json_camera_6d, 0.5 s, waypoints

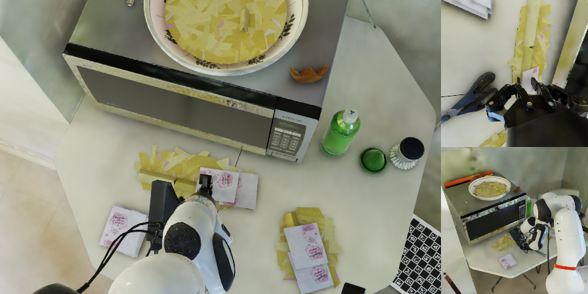R -32 116 1222, 10 -16 98, 12 -98 -17, 36. Camera 1218, -2 -34 -94
{"arm": {"position": [-0.032, 0.116, 1.222], "rotation": [-0.988, -0.132, 0.077, 0.117, -0.978, -0.172], "gripper": 0.036}}

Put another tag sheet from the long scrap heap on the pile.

{"arm": {"position": [-0.033, 0.106, 1.211], "rotation": [-0.988, -0.137, 0.078, 0.122, -0.978, -0.172], "gripper": 0.000}}
